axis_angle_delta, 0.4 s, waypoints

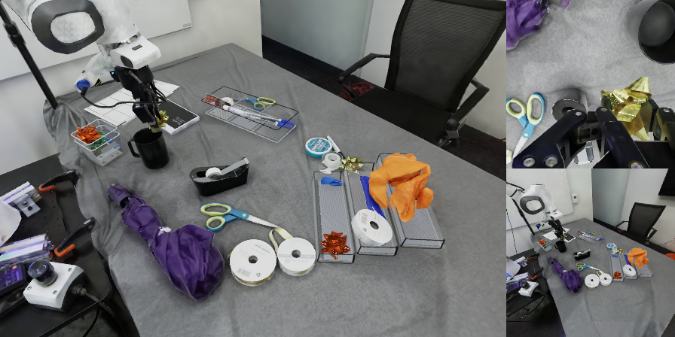R 437 -37 185, 7 -5 -100, 50 86 0, 33. Camera 285 -726 614, 39 63 -68, 82 -57 -6

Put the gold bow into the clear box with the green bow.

position: -2.8 5.2 0.7; rotation: 0.03 -0.47 -0.88 1.8; gripper: 0.0
